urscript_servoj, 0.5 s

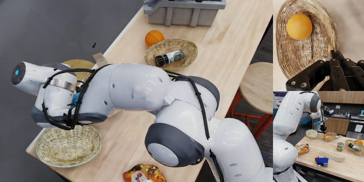R joints 0 35 18 -87 -34 104 46, 643 62 58, -13 -44 -89, 26 85 -46, 7. Camera 148 269 997, 36 -35 -87, -70 -72 0
servoj([-0.0063, 0.6129, 0.3170, -1.5161, -0.5879, 1.8078, 0.8015])
rq_move(234)

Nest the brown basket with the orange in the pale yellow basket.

servoj([-0.0030, 0.5345, 0.3348, -1.4167, -0.5491, 1.6449, 0.7229])
rq_move(255)
